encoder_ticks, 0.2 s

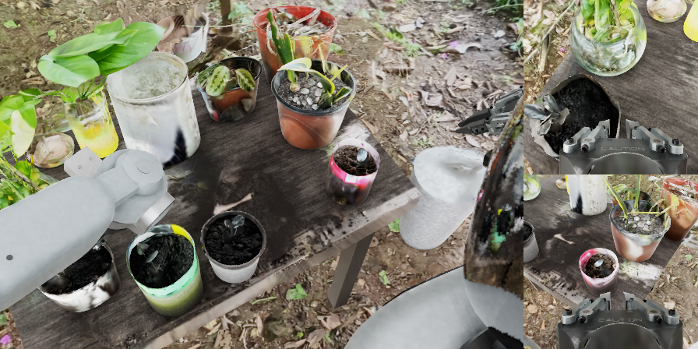R joints -152 19 123 119 64 -38 -39, 394 -345 253, 52 42 -74, 63 -77 0, 18. L joints 134 36 -86 -109 -152 -7 -71, 503 324 109, 35 31 -88, 56 -83 -7, 23. Camera 5 201 863, 56 -22 -80, -37 -93 0
314,2261,3443,3400,2773,1620,1607,18,3577,2458,1065,811,317,1972,1240,23

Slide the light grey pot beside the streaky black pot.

314,2261,3443,3400,2773,1620,1607,18,3584,2460,1068,814,321,1968,1246,24
